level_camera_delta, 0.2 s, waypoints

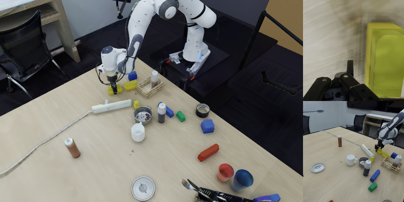R -264 1100 1042, 0 100 -1, 32 -1 -95, 66. Camera 1122, 0 76 65, 100 0 0

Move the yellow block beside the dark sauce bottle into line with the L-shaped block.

R503497501500500500499
